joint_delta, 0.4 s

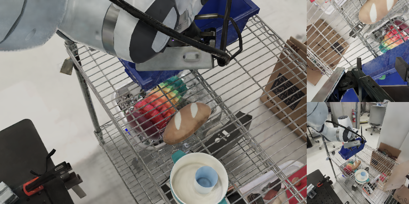R joints 10 34 6 -106 -20 156 -23, 693 195 179, 31 1 -95, -78 58 -25, 60. Camera 388 -187 825, 25 43 -87, 87 -49 0

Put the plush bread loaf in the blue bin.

R532466408312564652770522
